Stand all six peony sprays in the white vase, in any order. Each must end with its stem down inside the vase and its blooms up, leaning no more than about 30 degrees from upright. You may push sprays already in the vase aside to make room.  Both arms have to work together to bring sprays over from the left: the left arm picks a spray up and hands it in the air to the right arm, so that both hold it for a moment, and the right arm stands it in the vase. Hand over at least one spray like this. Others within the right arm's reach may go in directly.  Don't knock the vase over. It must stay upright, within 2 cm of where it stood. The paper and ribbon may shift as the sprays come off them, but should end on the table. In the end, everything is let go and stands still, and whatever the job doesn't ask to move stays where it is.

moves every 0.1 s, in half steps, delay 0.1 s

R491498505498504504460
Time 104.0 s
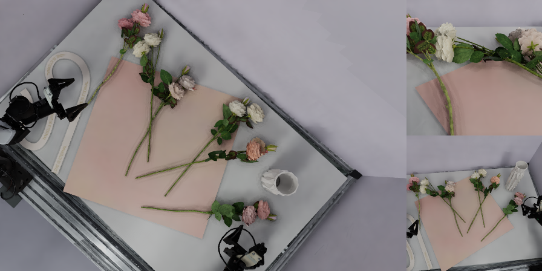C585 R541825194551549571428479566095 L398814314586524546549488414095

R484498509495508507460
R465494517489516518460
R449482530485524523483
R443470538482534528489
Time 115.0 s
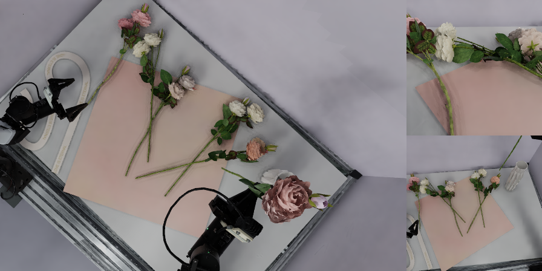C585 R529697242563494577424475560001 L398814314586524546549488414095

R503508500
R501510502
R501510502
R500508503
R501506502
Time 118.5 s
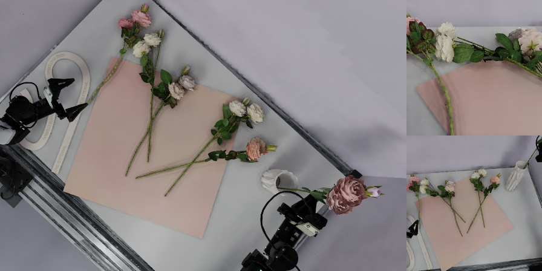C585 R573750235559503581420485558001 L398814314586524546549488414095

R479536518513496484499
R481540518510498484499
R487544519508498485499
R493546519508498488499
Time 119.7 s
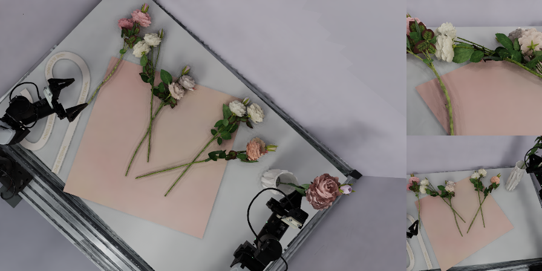C585 R569765237557495582418488556001 L398814314586524546549488414095

R496536517
R496528514
R498522513
R499520511
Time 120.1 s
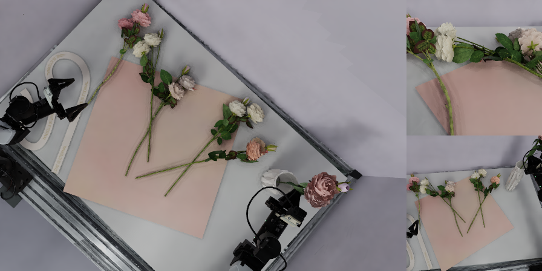C585 R568767238557496582418488556001 L398814314586524546549488414095

R499522511
R499524511
R499522511
R499518508
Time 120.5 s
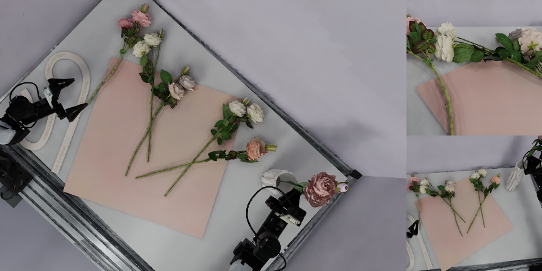C585 R568768239557495582418489556001 L398814314586524546549488414095

R498504504
R500494500
R500492497
R499496498
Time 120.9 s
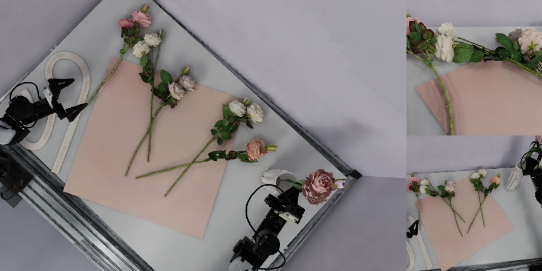C585 R568770239556495582418489556001 L398814314586524546549488414095

R500496500
hold
R500496500500500500539
R500496500500500500539
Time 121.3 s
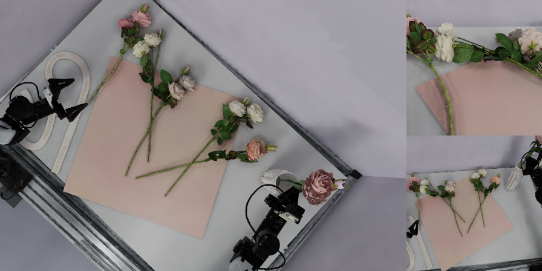C585 R568770239556495582418489556005 L398814314586524546549488414095

R494496490500500500530
R487494479
R470494455498500501500
R456480435497500500500
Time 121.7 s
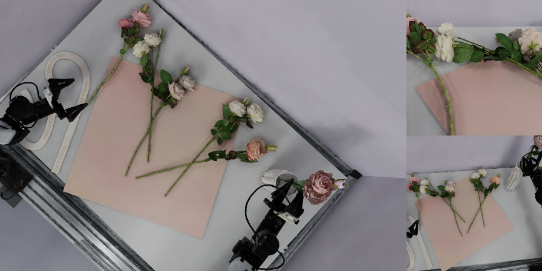C585 R567774238556498583418489556039 L398814314586524546549488414095

R459462440
R461452436497500500500
R460464432491500505500
R456488427483500511500
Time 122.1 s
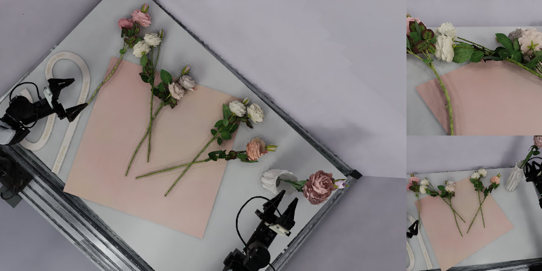C585 R561770230556498582418490556039 L398814314586524546549488414095

R446504428477502517500
R442518431474504522500
R445536439471504525500
R440556457472506529500
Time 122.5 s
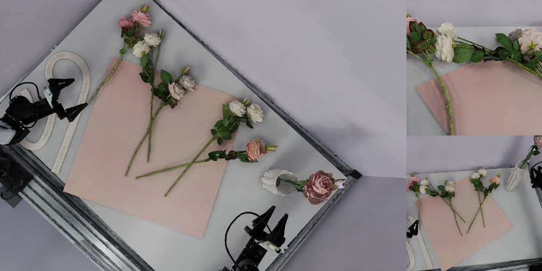C585 R552766219557505582419489557039 L398814314586524546549488414095

R430572476473508533500
R422588485473512536500
R446574486479512531500
R452566481482516528500
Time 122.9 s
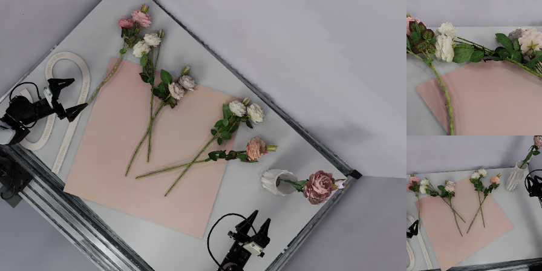C585 R540772217556520580420487559039 L398814314586524546549488414095

R452560481485520529500
R436566481485522531500
R443556485486518527500
R451558479486520527500
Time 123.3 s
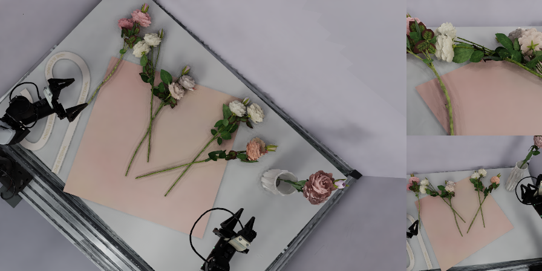C585 R530780218557531576424484563039 L398814314586524546549488414095

R451562476485524529500
R437568478485524531500
R445558479488520526500
R453560482485522529500
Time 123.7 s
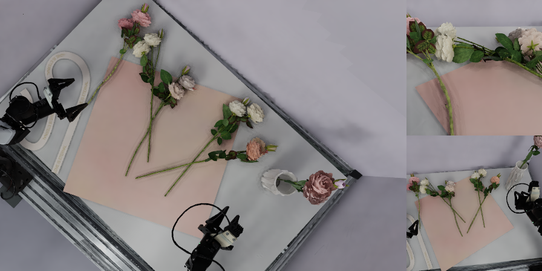C585 R520786218557541571430479568039 L398814314586524546549488414095

R456564488482526531500
R451566495479524531500
R458564522477524535500
R474558538476526539500
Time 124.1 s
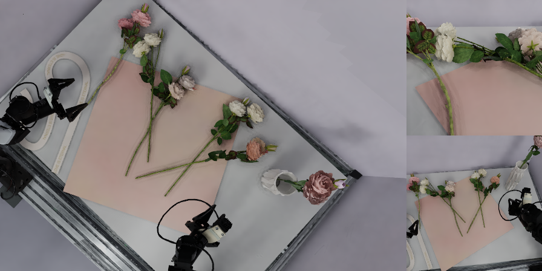C585 R511795218555553565436476573039 L398814314586524546549488414095

R490542535480524532500
R491546539477522535500
R487552540474520538500
R487544540476518536500
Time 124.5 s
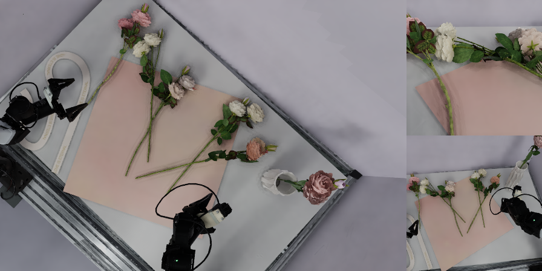C585 R509800227552565555447474581039 L398814314586524546549488414095

R481552545474516540500
R478558539471516543500
R482548534473514539500
R481554537471516540500
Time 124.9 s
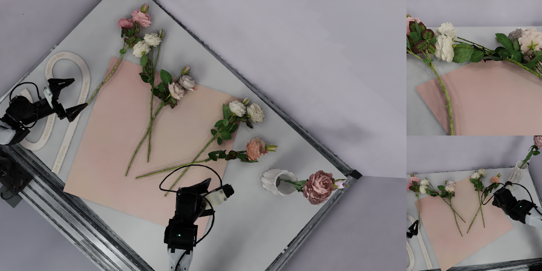C585 R507805239544577547456473585039 L398814314586524546549488414095

R480558532467518544500
R484548527470516539500
R485558526468516540500
R488568513464518541500
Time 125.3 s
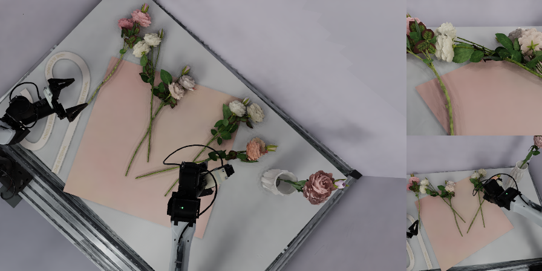C585 R503810251532586540463473589039 L398814314586524546549488414095

R494552508469516534500
R499568498472514529500
R500576479471512522500
R504564480477510517500
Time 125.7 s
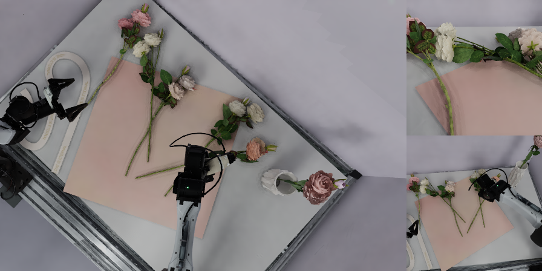C585 R502818258522592532470476592039 L398814314586524546549488414095

R510558487482510513500
R511552482485508510500
R514542486489508509500
R514536486491508508500
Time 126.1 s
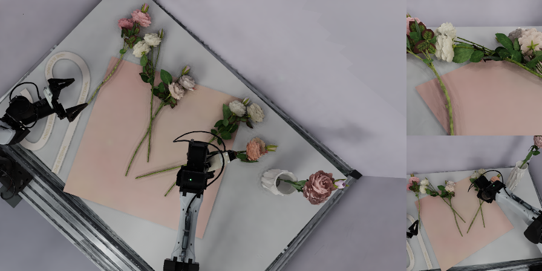C585 R502826259519595527472479594039 L398814314586524546549488414095

R514534488492508506500
R514532488494508505500
R512532490494508505500
R512532490494506505500
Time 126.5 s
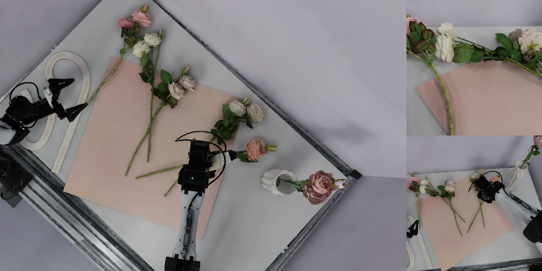C585 R503829260518595526472479594039 L398814314586524546549488414095

R512538487491506505500
R513542484490506506500
R511538482488506505500
R511528482491506505500
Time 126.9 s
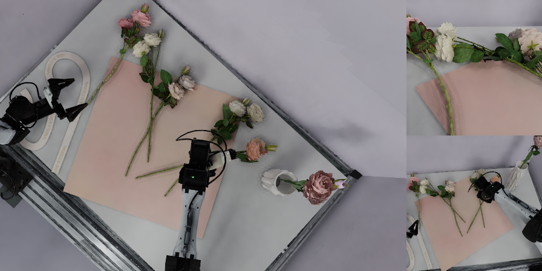C585 R504831260518595527473479594039 L398814314586524546549488414095

R510518484493506504500
R511510485494506505500
R510510484493506504500
R510512481491506505500
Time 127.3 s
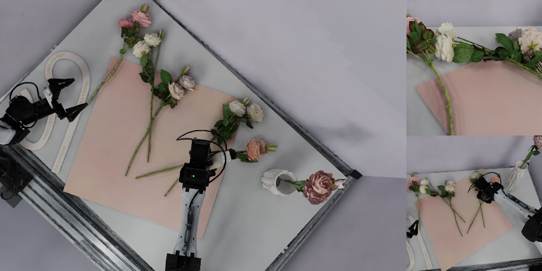C585 R504833261518595526473479594039 L398814314586524546549488414095

R509512482493506504500
R505510485493504504500
R501504489494504502500
R496502495
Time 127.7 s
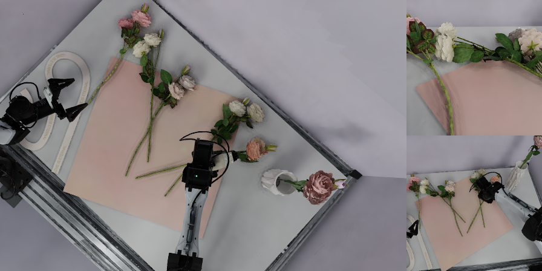C585 R506834259518596524475481595039 L398814314586524546549488414095

R496500498
R497498500
R497498500
R497498503
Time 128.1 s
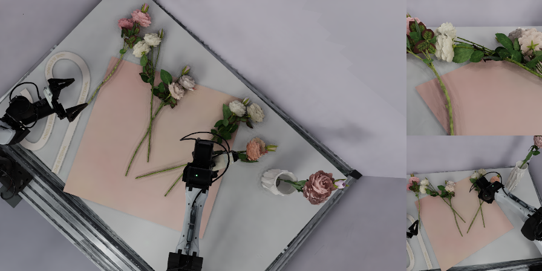C585 R506834258517596522476482596039 L398814314586524546549488414095

R497498503
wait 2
R501496502503500500460
R501494502503500500460
R500494500500500500477
R499494498
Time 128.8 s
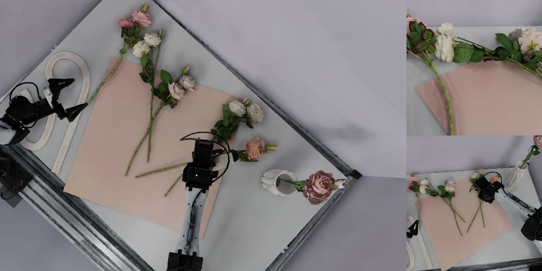C585 R505834258517596522476482596003 L398814314586524546549488414095

R497478497
R499464496
R495430497505498496498
R492402494506498492498
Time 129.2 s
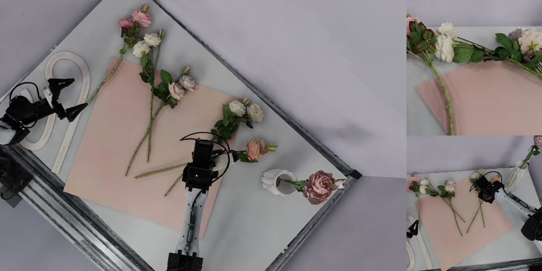C585 R505833258517596521476483596002 L398814314586524546549488414095

R483376499513498478498
R474346506520496465499
R478358511521496466499
R473354512524496461499
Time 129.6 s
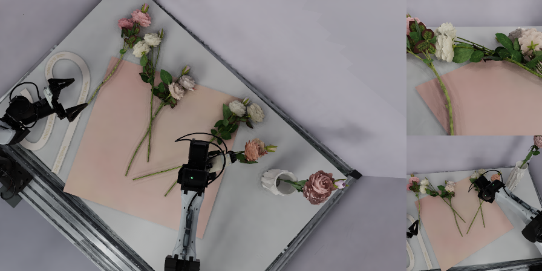C585 R503824258523595523474483595002 L398814314586524546549488414095

R480368507523500456499
R484370506524502448499
R481360508527502443499
R476346515532500442499
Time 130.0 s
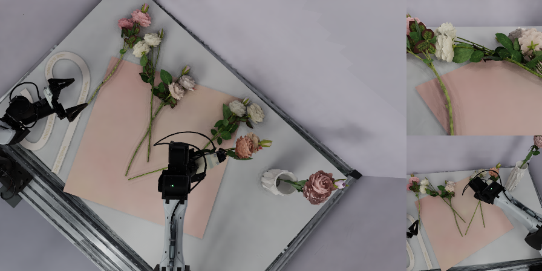C585 R497810259537588531467482593002 L398814314586524546549488414095

R479336515535500439499
R485332513535500439499
R489328515536500438499
R498356510529502451499
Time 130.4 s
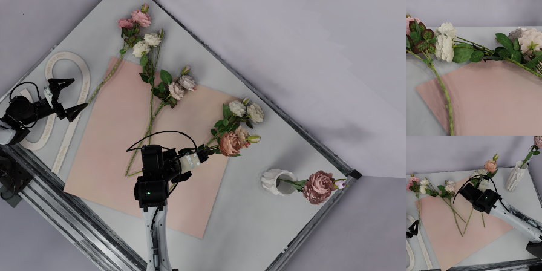C585 R490796262555573540460481590002 L398814314586524546549488414095

R496350508531502450499
R492342506533502449499
R501322502535498449499
R503342497532500460499
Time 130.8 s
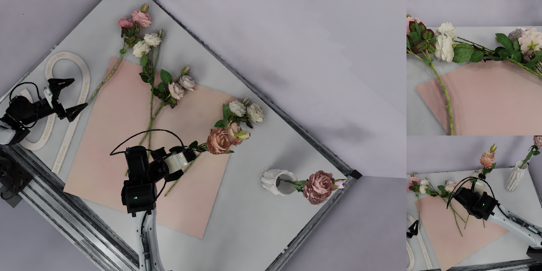C585 R488785264567557547454483587002 L398814314586524546549488414095

R515336487531500463499
R543334477531500468499
R562334465529496470499
R554358467526498478499
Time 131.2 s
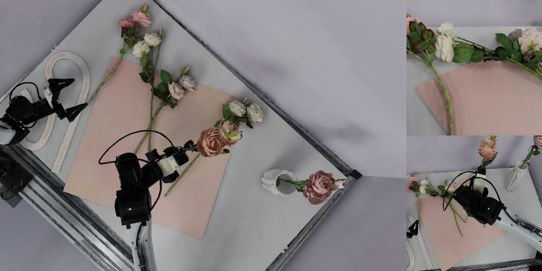C585 R488769264572542555447482583002 L398814314586524546549488414095

R568344466530496480499
R572340468530494483499
R577346461526490481499
R580336458527488479499
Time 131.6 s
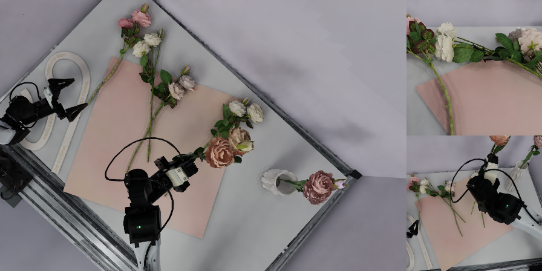C585 R497752260574532560444479580002 L398814314586524546549488414095

R554370467523490483499
R549368469523488483499
R549370469523484483499
R560360465521482482499
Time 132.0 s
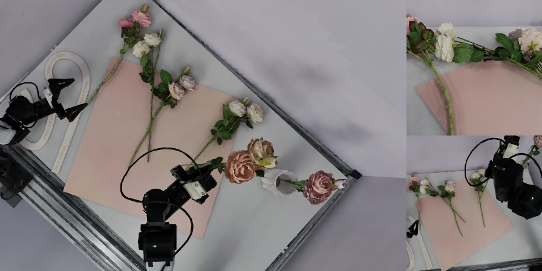C585 R508737255573522564440476576002 L398814314586524546549488414095

R550372466522486486499
R550350457528486484499
R546334455531484481499
R531356463528486484499
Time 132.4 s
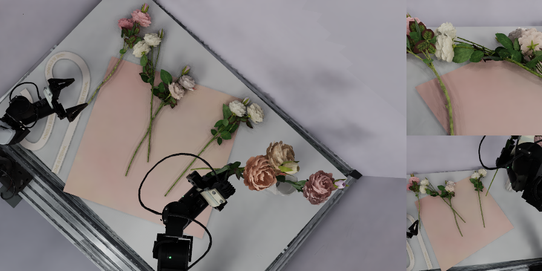C585 R518727253571517568436476573002 L398814314586524546549488414095

R542346454530486483499
R544350452527486482499
R551342452526482481499
R546366458521486482499
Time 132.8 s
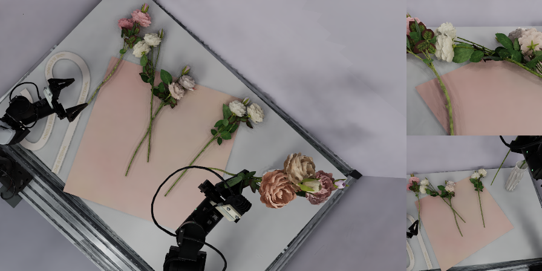C585 R526708247569505573432471567002 L398814314586524546549488414095

R532414478510486484499
R509480508497488490499
R497510524489488493499
R494514521490492495499
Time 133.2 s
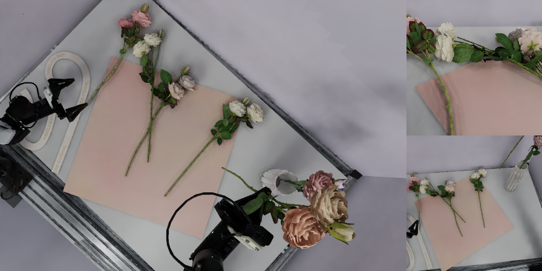C585 R532693241567494574428468562002 L398814314586524546549488414095

R493498511496494493499
R493484501502496493499
R493476495504496492499
R493476495505498493499
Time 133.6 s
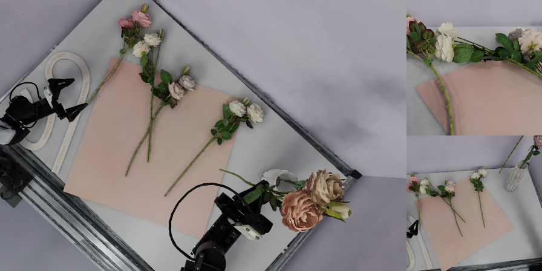C585 R532696244565499576427471562002 L398814314586524546549488414095

R495478494506498495499
R498480494507500496499
R499486496
R499490496
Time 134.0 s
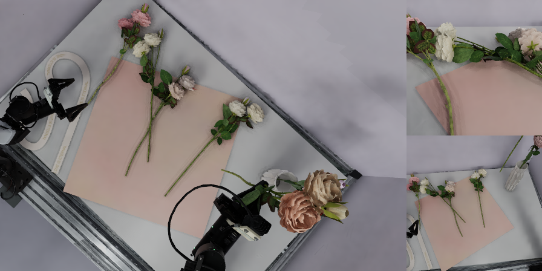C585 R532694244564496577426472561002 L398814314586524546549488414095

R500496497
hold
hold
R499500496
